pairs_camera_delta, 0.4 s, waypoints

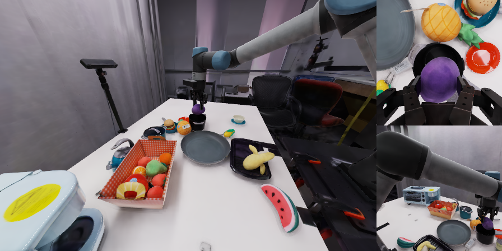R 60 -118 737, 0 87 50, -59 -40 70, 53. Camera 427, 0 -86 -50

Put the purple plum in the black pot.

position x=-1 y=+67 z=+35 grip=-39
